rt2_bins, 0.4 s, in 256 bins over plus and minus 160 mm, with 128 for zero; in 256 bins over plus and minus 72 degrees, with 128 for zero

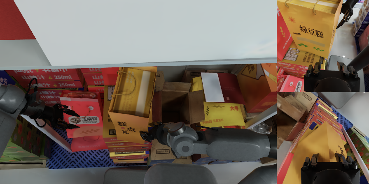R 344 20 64, 39 38 -84, -67 74 3, 53. L 337 304 136, 5 -65 -76, -97 -20 11, 52. Camera 33 57 1077, 43 0 -90, 4 -100 2

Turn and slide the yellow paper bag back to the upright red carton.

0 134 116 130 128 127 131 106 128 128 128 128 128 128 106
